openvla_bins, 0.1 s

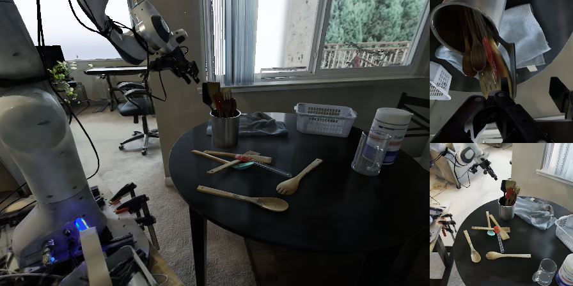R -97 -276 972, 47 55 69, -78 -11 62, 50. Camera 491, -2 -89 -45

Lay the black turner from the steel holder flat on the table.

132 131 131 128 128 128 146
